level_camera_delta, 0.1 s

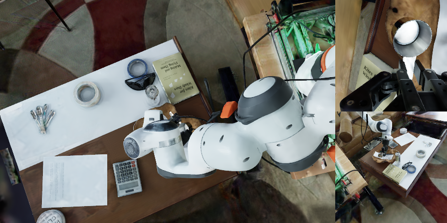R 37 1171 195, 44 81 38, -57 58 -58, 18. Camera 1271, 0 98 20, 100 0 0

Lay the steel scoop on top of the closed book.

R497503499500500500482
